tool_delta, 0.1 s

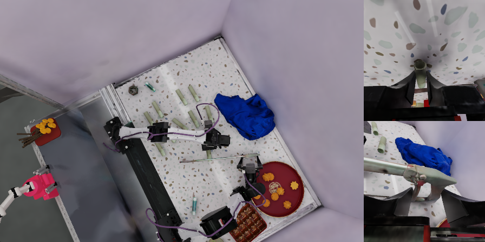R 366 1341 28, 0 10 99, 94 -34 4, 72. L 151 1414 75, 2 100 2, 99 -2 15, 25. Camera 1434, 0 99 16, 100 0 0

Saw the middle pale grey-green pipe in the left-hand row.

R520446503505500496458 L495497505501499501475
